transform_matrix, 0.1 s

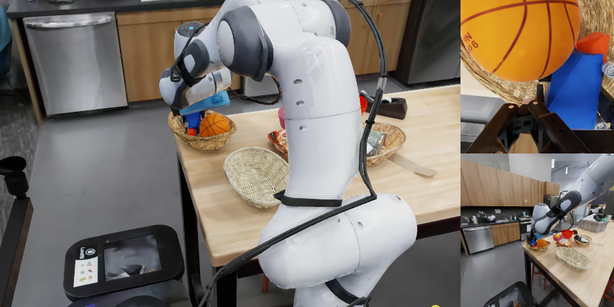R 695 218 65, 38 3 -92, -22 97 -6, 57. Camera -467 204 721, 82 -7 -56, -8 -100 0
matrix: -0.898 -0.222 0.381 0.695 -0.229 0.973 0.026 0.218 -0.376 -0.064 -0.924 0.065; gripper: 0.057

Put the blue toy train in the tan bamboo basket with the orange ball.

matrix: -0.893 -0.222 0.392 0.686 -0.226 0.973 0.035 0.216 -0.389 -0.057 -0.920 0.065; gripper: 0.017
